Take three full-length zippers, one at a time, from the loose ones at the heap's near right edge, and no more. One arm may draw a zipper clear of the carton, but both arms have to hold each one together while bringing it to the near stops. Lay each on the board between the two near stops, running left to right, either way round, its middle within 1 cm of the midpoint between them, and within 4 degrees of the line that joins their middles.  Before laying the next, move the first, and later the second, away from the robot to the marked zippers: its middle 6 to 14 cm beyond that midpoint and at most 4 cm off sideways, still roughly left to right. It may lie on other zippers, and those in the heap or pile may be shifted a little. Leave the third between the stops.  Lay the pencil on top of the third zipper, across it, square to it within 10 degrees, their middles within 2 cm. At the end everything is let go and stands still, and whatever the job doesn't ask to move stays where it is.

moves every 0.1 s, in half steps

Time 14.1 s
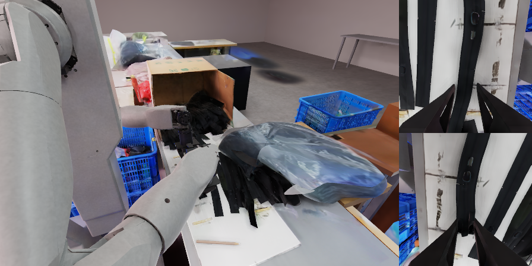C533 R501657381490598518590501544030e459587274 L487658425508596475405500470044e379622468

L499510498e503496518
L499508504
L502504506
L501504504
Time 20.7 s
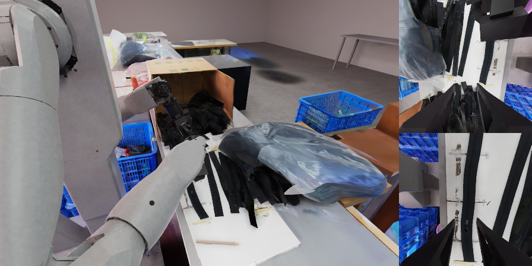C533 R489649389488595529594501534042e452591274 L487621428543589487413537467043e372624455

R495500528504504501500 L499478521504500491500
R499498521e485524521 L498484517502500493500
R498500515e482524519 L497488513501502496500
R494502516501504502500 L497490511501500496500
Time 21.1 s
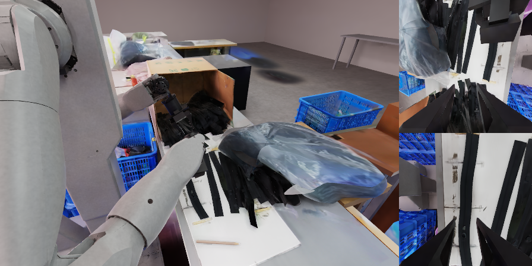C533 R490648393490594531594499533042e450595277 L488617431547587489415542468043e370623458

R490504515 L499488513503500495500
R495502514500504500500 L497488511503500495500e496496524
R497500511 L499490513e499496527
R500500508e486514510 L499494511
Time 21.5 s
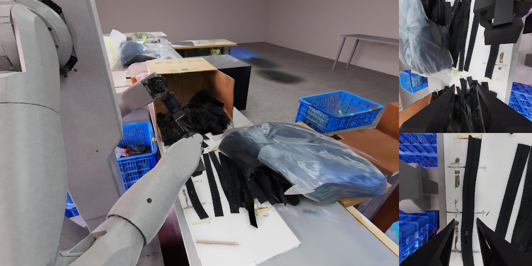C533 R488649396489594531595500532042e449597279 L487616434550586490416545469043e369623461

R501498504e488512507 L501494504
R499500504 L500494500
L502496499
hold
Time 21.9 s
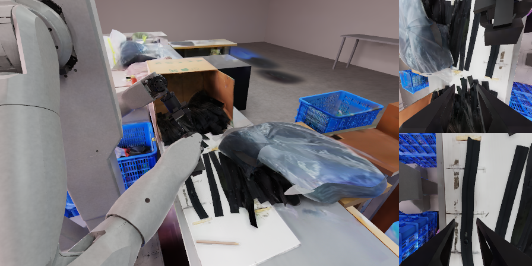C533 R487649396489594532595500532042e448598281 L487615434550586490416545470043e369623462

hold
hold
hold
R502506499501504502500
R504512499
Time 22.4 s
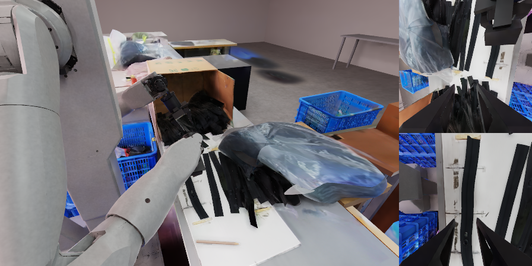C533 R488650396489594532595501531042e448599281 L487615434550586490416545469043e370623462

R502514501502506499500
R501514504e474518511
R499514504502504501500e471520514
R497516505
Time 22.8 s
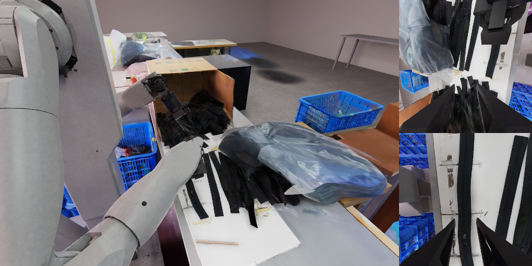C533 R489653396491594533596500527042e444601282 L487615434550586490416545469043e370623462

R495516503
R499514502
R501516502e480514511
R499516502e477518514
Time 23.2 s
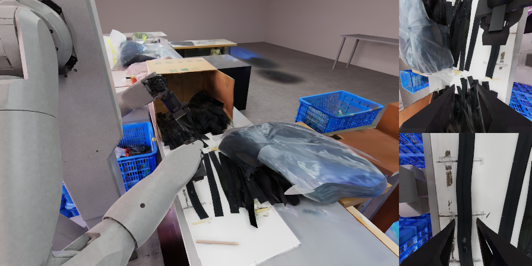C533 R490655396491594533596500527042e442603283 L487615434550586490416545469043e370623462

R493514506
R491512505
R499510502
R499510502
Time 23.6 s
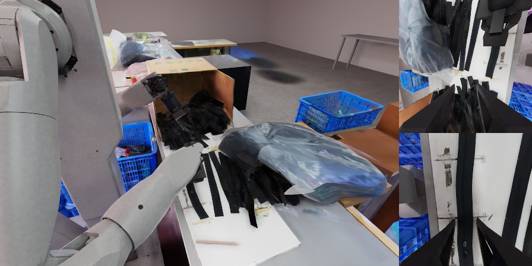C533 R489658396490594533596501527042e439604285 L487615434550586490416545469043e370623462

R499510502e479514514
R497506503e479514514
R493508506
R493506504
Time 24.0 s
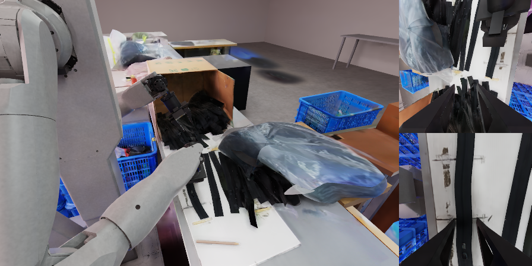C533 R489658396491594533596500527042e437606286 L487615434550586490416545469043e370623462

R500500500500500500500
R500500500
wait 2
R500500500500500500460
R500500500500500500460
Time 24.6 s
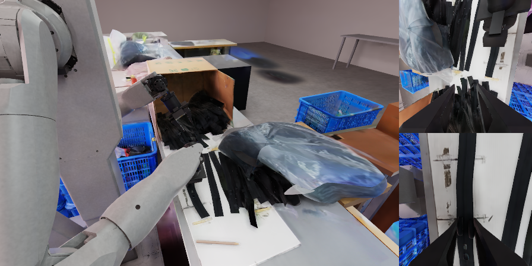C533 R489658396490594533596501527030e437606286 L487615434550586490416545469043e370623462

R500502500500500500470
R501500502500500500470
R501500502500500500470
R500472500 L499488511503500495500
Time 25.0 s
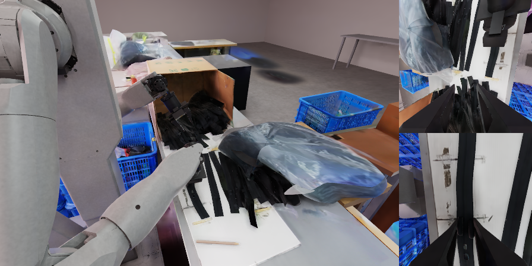C533 R489658396490594533596501527030e437606286 L487615434550586490417546469043e370623462

R498442501 L499476521504500491500
R501434502 L497476521504500491500
R525424508e523500508 L496470532506500490500
R542416509e539502521 L493460537507502488500e489490542
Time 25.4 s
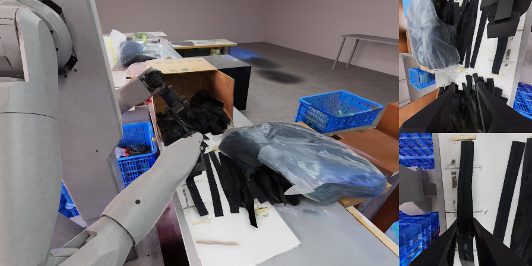C533 R490647396489594531596503527030e441605286 L488608438557582492420552470043e369622465

R564438524 L496456538507502486500e488488547
R574470530 L496464538507500488500
R580494526501502498490 L499468533507500488500
R546496517 L498482517504502493500
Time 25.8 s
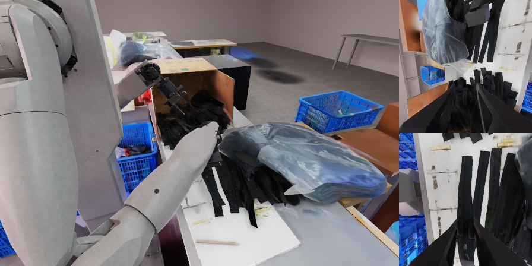C533 R505641400492594532597500525030e450606293 L488600445564576496426561472043e367620471

R539506521 L496480518502502493500e494490531
R547520521502500501490 L494476524504500493500e491488538
R556526522 L495470535508498490500
R538508517 L497480521504500493500
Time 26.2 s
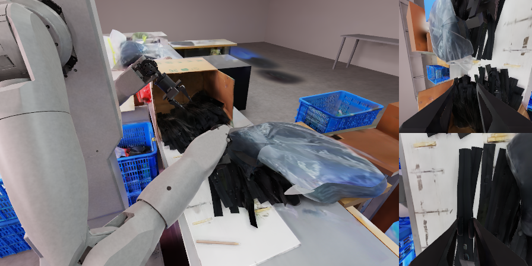C533 R513646403491594532597501524030e453607298 L487595450569573498430566474043e366619476

R517514510 L497488513503500495500
R503526505 L497490511
R499534502 L497488513503502497500e494492524
R495530503 L500488515503502495500e495490528
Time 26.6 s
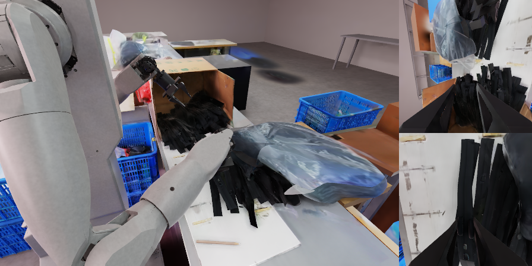C533 R515650403492594533597500524030e453608300 L487593451571571498431568474043e365618478

R495522505 L497490513
R497516505 L499492511503500497500
R497514503 L500492506
R499514502 L500494506
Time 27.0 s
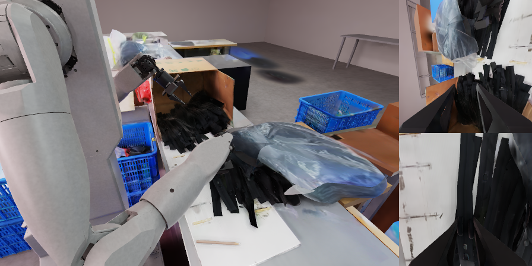C533 R515653404492594533597500524030e452609301 L487591453572569498432569475043e365617481

R499514502e487510512 L500494508501500498500
R497514503e485512514 L500492508
R493508506 L497496505e494494516
R495502503 Le495494514
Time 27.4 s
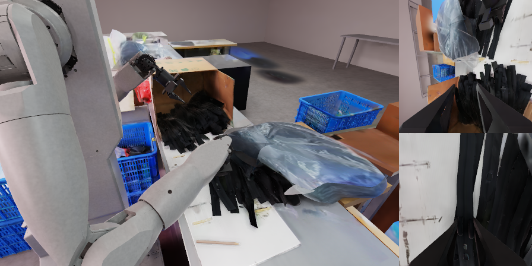C533 R514656404491594533597500524030e450611303 L487590454573569499433570475043e365617482

hold
hold
R502496499
hold
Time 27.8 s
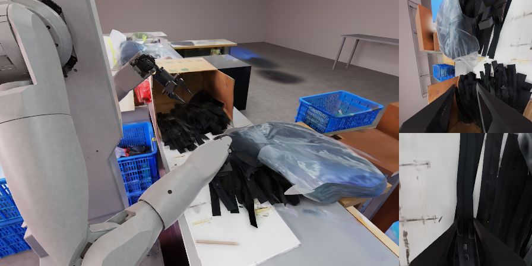C533 R514656404491594533597500525030e450611303 L487590455573569499433570476043e364616483

hold
hold
hold
R500498500500500500514
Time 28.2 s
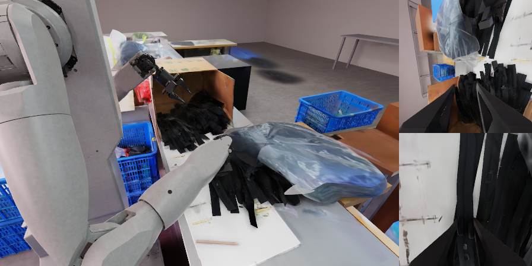C533 R514656404491594533597500525030e450611303 L487590455573569499433570476043e364616483

R500498500500500500510
R500496500500500500508
R500494500
R495458505
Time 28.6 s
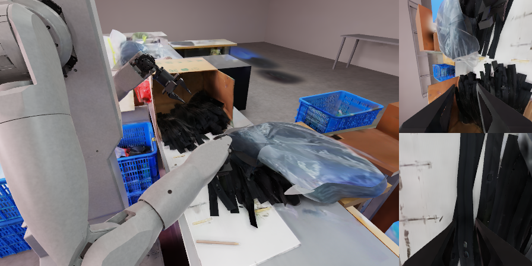C533 R514656404491594533597501525038e450611303 L487590455573569499433570476043e364616483

R493422512
R483434536502496499500
R473470555503492497500
R457498563502492501500
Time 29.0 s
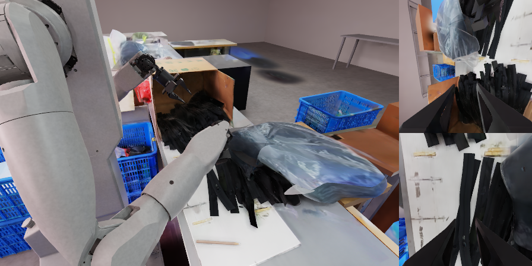C533 R511645411490594534596499530038e454610304 L487590455573569499433570476043e364616483

R459504546501496504500
R468498544502496501500
R470498551502494499500
R463500564502494501500
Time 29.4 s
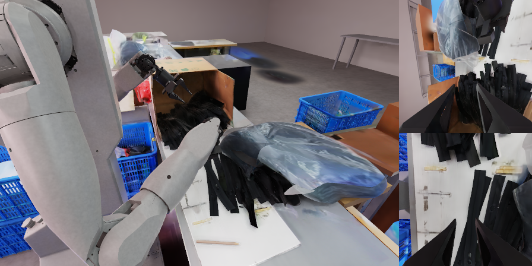C533 R503646420487593534594500535038e453612310 L487590454573569499433570476043e364616483

R466498552502496501500
R471500545502496501500
R465504549502494501500
R462504560502494501500
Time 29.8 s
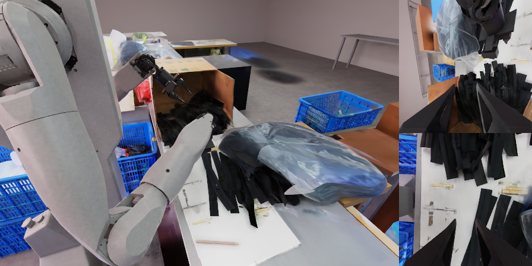C533 R495647430484592535592501539038e453615316 L487590454573569499433570476043e364616483

R468500550
R470500550502496501500
R468504552502494499500
R466504559502494499500
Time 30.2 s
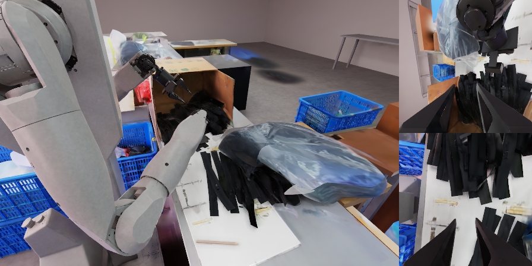C533 R490648438483592535590500543038e453616323 L487590455573569499433570476043e364616483

R467500548
R475500540502496501500
R482502534
R485504531500498500500
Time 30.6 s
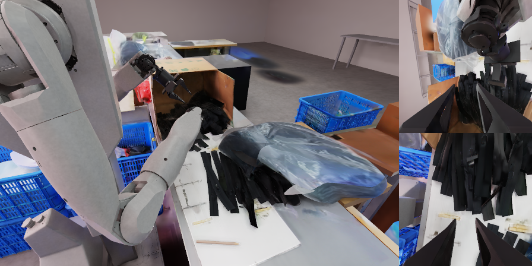C533 R483648447480591536588501547038e452618329 L487590455573569499433570476043e364616483

R483502529
R484500525501498502500e488508524
R490502517e487506520
R488502516
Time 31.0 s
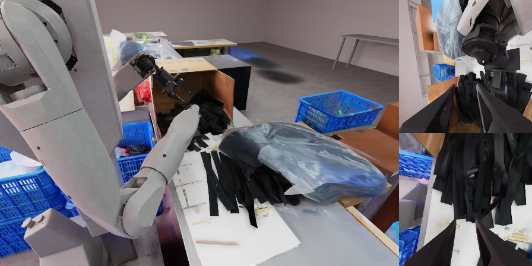C533 R481648451480591536588500548038e451618334 L487590455573569499433570476043e364616483

R487504514500498500500
R489504511
R489504513500498500500
R490502511
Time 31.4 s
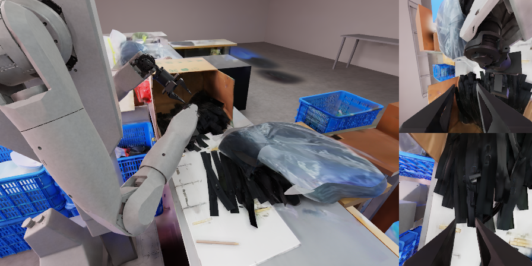C533 R479648453479591536587501549038e450619335 L487590455573569499433570476043e364616483

R495502505
hold
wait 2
R501508502
R499512504500498500500
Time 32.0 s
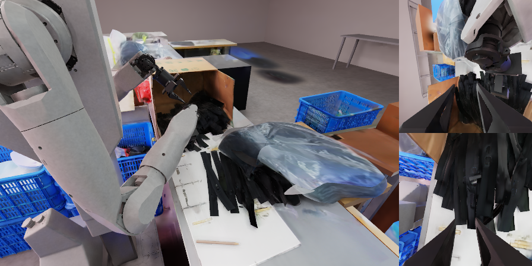C533 R479649454479591536587501549038e450619336 L487590455573569499433570476043e364616483

R500514506502496499500
R498514507
R497514505501496502500
R497514505
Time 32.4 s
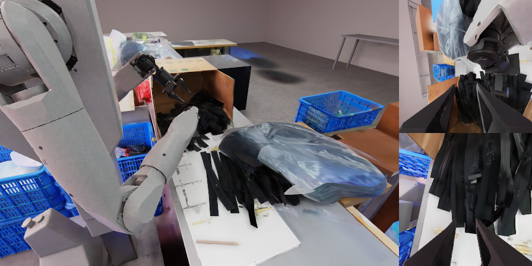C533 R479652455479591536586500551038e449619337 L487590455573569499433570476043e364616483

R497514505
R497514505
R497514503
R496516501
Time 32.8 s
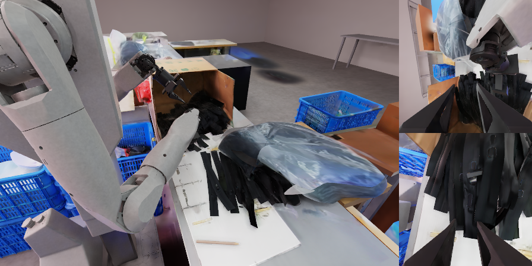C533 R480655455479591536586500552038e449619337 L487590455573569499433570476043e364616483

R494514500
R494512502
R496510501
R496510501
